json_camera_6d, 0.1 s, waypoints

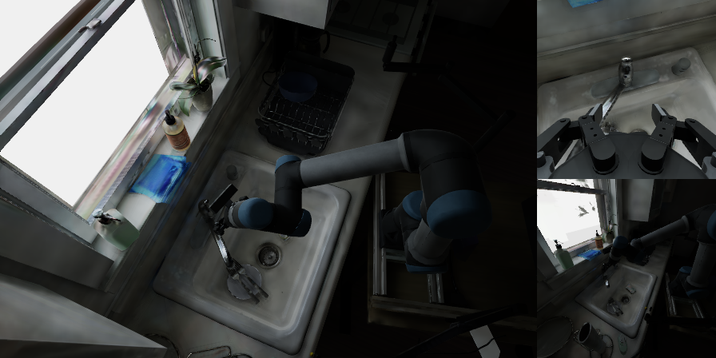R -134 117 1094, -37 12 92, 62 -71 34, 70. Camera 1249, -2 -45 -89
{"arm": {"position": [-0.134, 0.117, 1.094], "rotation": [-0.690, -0.699, -0.188, 0.621, -0.705, 0.343], "gripper": 0.070}}

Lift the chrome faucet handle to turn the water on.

{"arm": {"position": [-0.129, 0.119, 1.092], "rotation": [-0.687, -0.702, -0.188, 0.623, -0.702, 0.346], "gripper": 0.070}}
